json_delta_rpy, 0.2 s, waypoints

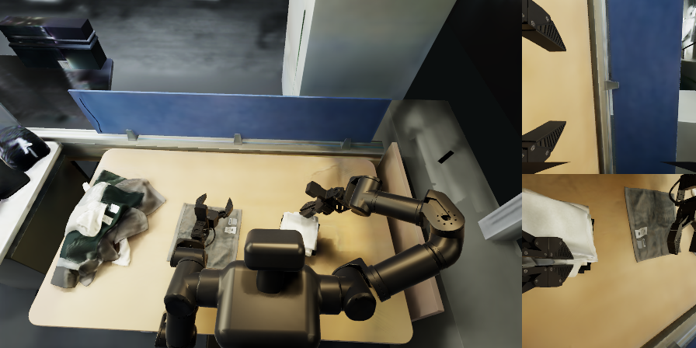R 395 -155 160, 14 48 -87, 96 -26 1, 9. L 484 228 126, 95 -16 -27, -16 -99 0, 108. Camera -183 27 1282, 57 1 -82, 3 -100 1

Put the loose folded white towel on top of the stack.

{"right": {"position": {"x": 0.7, "y": -4.1, "z": -11.6}, "rotation": {"roll": 1.1, "pitch": 0.3, "yaw": -0.3}, "grip": 0.00}}
